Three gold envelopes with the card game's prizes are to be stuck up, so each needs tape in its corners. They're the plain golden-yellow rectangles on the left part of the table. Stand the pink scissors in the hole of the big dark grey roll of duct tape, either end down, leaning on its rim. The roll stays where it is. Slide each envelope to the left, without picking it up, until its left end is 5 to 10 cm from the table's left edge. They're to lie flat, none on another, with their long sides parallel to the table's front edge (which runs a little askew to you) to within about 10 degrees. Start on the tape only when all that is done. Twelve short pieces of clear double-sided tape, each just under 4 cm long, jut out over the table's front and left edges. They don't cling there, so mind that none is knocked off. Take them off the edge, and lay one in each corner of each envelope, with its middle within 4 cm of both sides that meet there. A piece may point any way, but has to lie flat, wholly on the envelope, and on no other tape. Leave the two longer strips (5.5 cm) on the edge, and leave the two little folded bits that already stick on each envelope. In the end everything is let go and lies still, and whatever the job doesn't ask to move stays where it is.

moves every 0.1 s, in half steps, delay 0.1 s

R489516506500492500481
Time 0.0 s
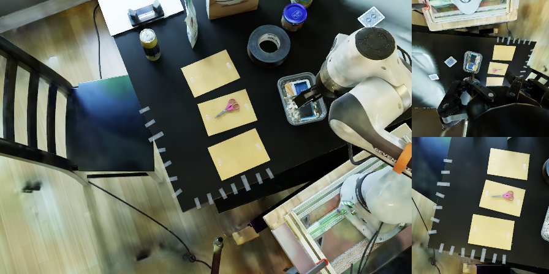C575 R567751341494600508411498454088e646675244

R481530512500484500481
R456566525499460498483
R435600537497442499494
R418630548497426497500
R410648556494416496500
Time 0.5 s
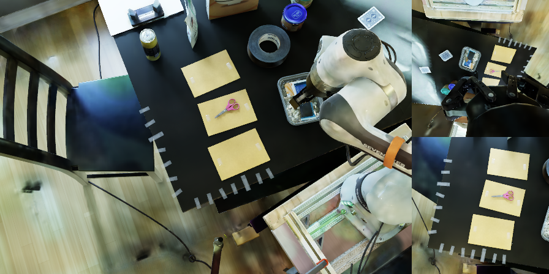C575 R561759344493600507422499438068e642671251

R405654560495410493500
R404656564497408493500
R400652568499408492500
R397652571499408492500
R395652574499408492500
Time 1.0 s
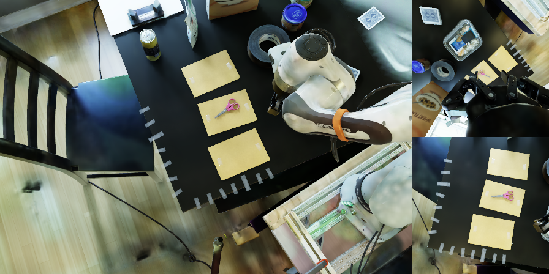C575 R545786352493600501467499406068e623661279

R396654576501408491500
R400656574502408493500
R405656572502410495500
R415650564503416497500
R424640554505422496500
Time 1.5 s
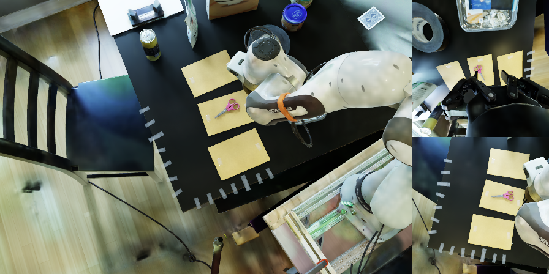C575 R529813362498600498523498403068e595668306

R438624545506432498500
R450610538504442499500
R466590530503460501500
R477574524503476501500
R484554519503486503500
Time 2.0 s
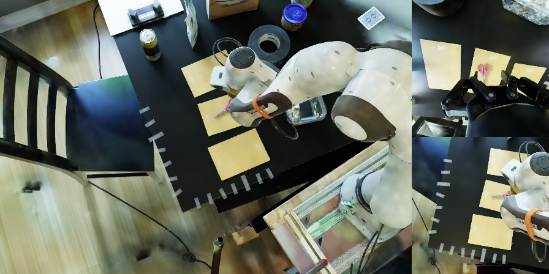C575 R520835367501600498556498417068e579682320

R489536515503492503500
R490518512503494503500
R492506512503494503500
R493500511503494503500
R495498510503496503500
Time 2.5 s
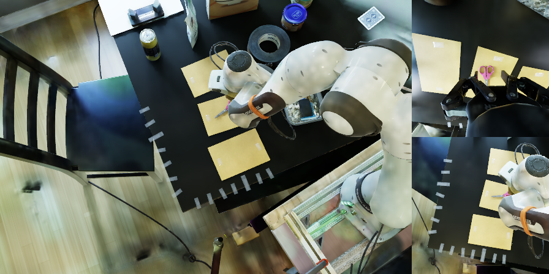C575 R519841368501600498558498419068e576687323

R497500510
R497500508
R498500507
hold
hold
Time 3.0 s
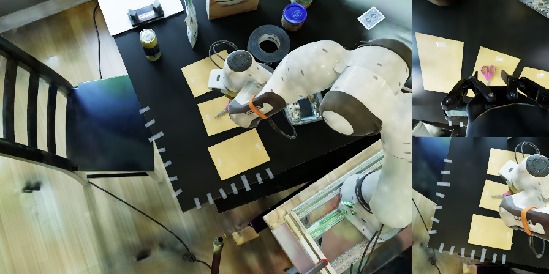C575 R519841369500600500559500419068e576687324

hold
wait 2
R503508503500498500500
R507516506500496500500
R507524506
R507528506
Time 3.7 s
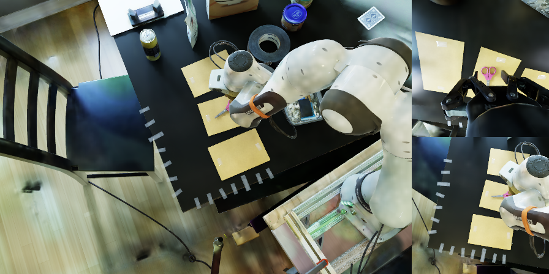C575 R519842370500600500561500420068e576688324

R501524504
R500518504
R497510503
R495504504
R498502505
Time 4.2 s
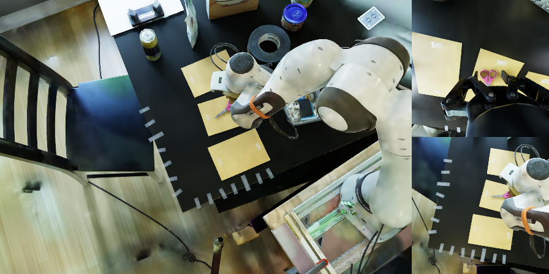C575 R520845370500600500561500421068e575690326

R498500505
R497500503
hold
hold
hold
hold
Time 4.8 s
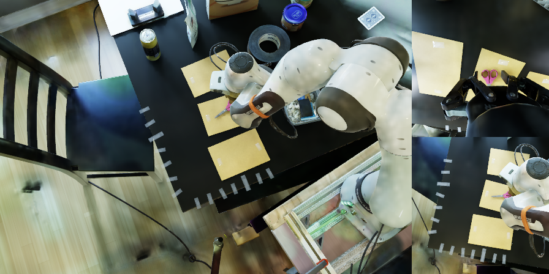C575 R519846370499600500561500421068e575690326

R502500499499500498468
R502500499499500498468
R502500499499500498471
R502500499499500498482
R502500499499500498489
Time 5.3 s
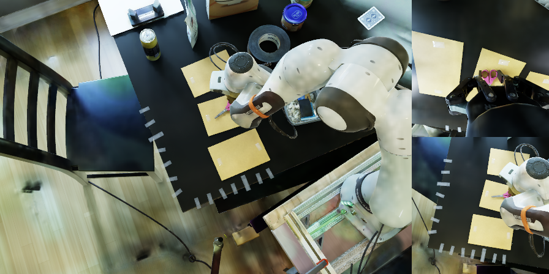C575 R519846370499600500561500421048e575690326

R504500499499500498489
R504500499499500498489
hold
hold
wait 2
R502486499
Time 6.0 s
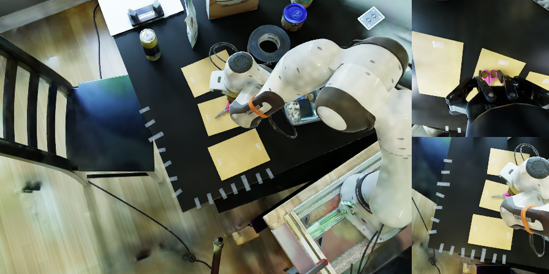C575 R519846370500600500561500421048e575690326

R502472499
R502452499
R502432499
R505388502508506493490
R510352505513510484490
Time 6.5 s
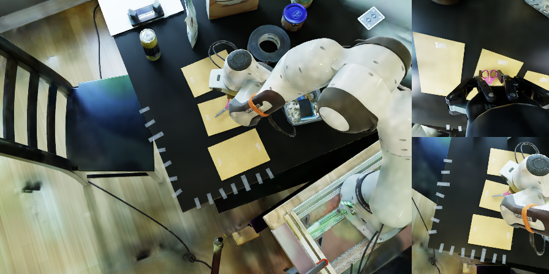C575 R519842371501600499561499421048e576688324

R524322519521516475490
R535308530525518471490
R559326561527522469490
R581354585527522469490
R600406612524524467490
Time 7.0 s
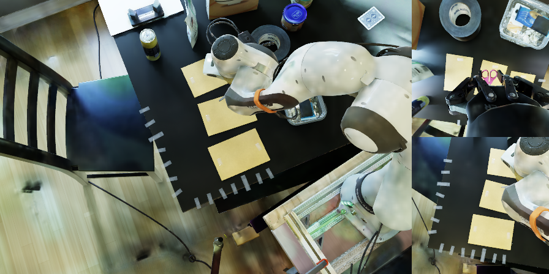C575 R525813379520597511555498417048e583676313

R608448626522524468490
R603480630520522467490
R596498628520520467490
R584508624518518468490
R577512623518518470490
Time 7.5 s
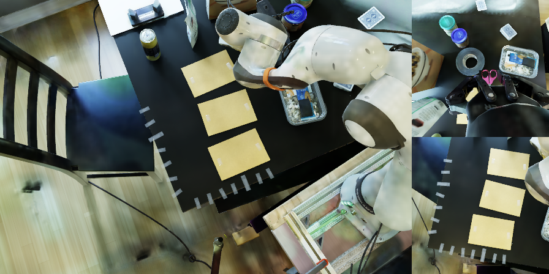C575 R547802402543588520544498410048e584677315

R568512617517516470490
R565512614515516473490
R559520606513516473490
R555528599512514476490
R535554575510512481490
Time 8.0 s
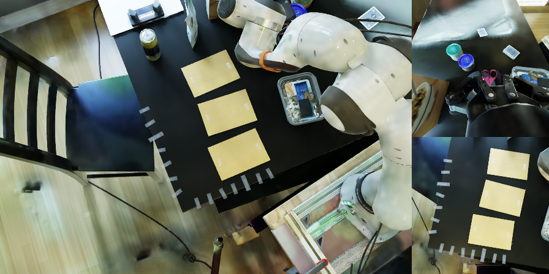C575 R564803422562576522535498406048e577686324

R518576553508508486490
R498588529505506492490
R486590514505504496490
R477582507
R472576504
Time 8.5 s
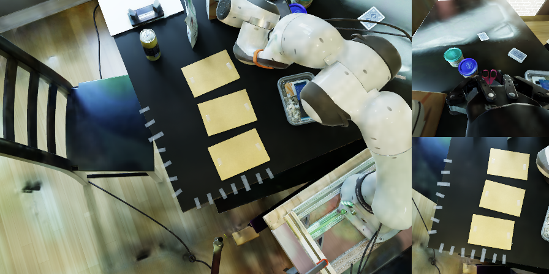C575 R569815430569569521531498405048e571699331

R468568501
R470562501502500506490
R472556500503500507490
R475550501503500507490
R477542500503500507490
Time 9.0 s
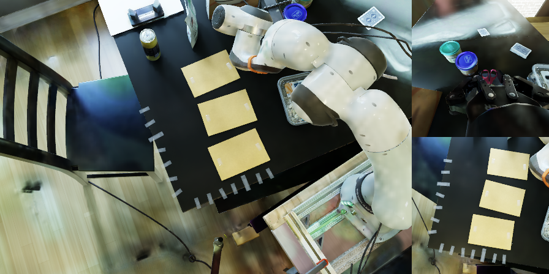C575 R567824429571567521531498405048e568706334

R477536502501500508490
R479528501502500510490
R481524501502500510490
R482520498502502510490
R482520498502502510490
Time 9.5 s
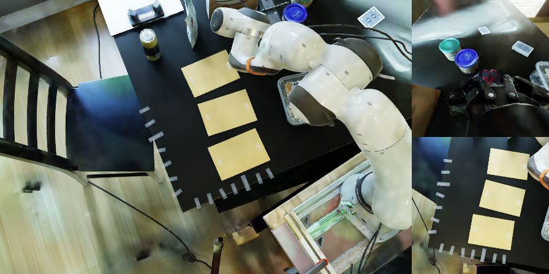C575 R566827430571567521531498405048e567708334

R482520498502502510490
R484520497502502510490
R486518497501502508490
R492514497500502506490
R497508497
R499504498
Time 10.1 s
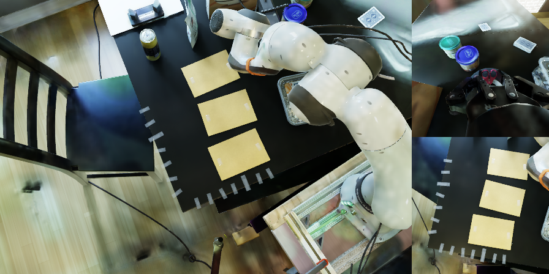C575 R564829430569569522531500405048e567709335

hold
hold
hold
hold
R499498498499498498514
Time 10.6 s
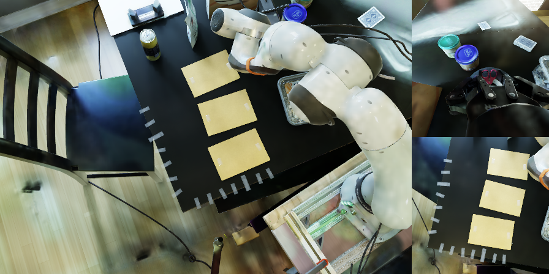C575 R564830430568570522530500405048e567709335

R499498498499498498514
R499498498499498498514
R502498499499498498506
hold
hold
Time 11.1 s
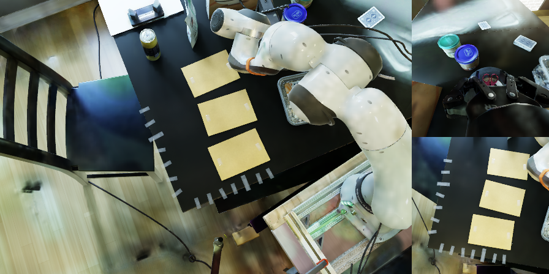C575 R564830429568570522530500405062e567709335

hold
hold
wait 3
R502482499
R503468501
R503448501
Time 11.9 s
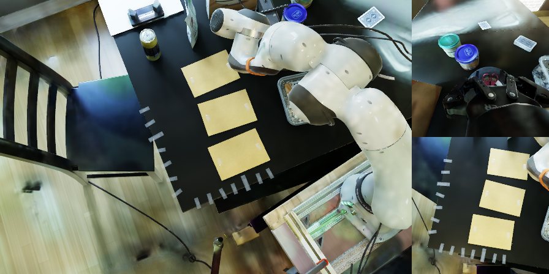C575 R564830429568570522531500405062e567708335

R504430499
R499418492499508503500
R492416486496516506500
R451428461493546522500
R409442440489572538500
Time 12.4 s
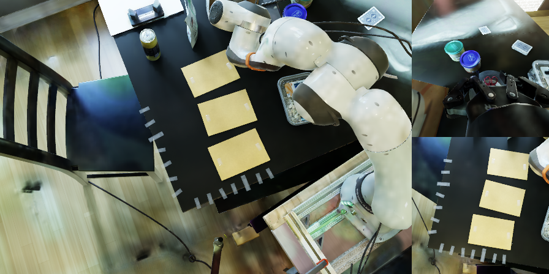C575 R562820430568571520527501404062e569704334

R369462430491592550512
R350478433498602556512
R343494436504608556510
R344504437510610554500
R350526437515610552500
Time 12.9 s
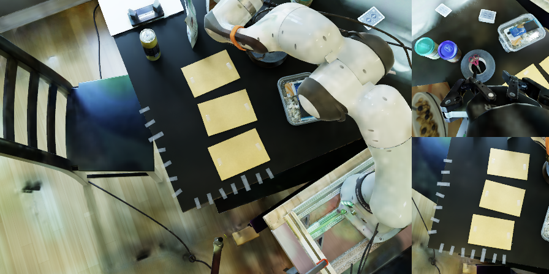C575 R538814417542590487472499404074e571703335

R353544440524610551500
R386576447530608546500
R421598451533604541500
R463606458526584529500
R489602466520564520500
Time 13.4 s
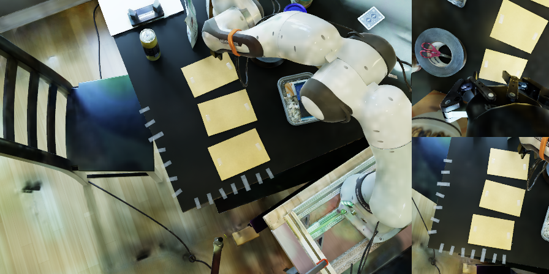C575 R513828410502599490420496440074e572701334

R502582478511542511500
R502570489505526507500
R497552499502516506500
R493538503501510504500
R491524504500508504500
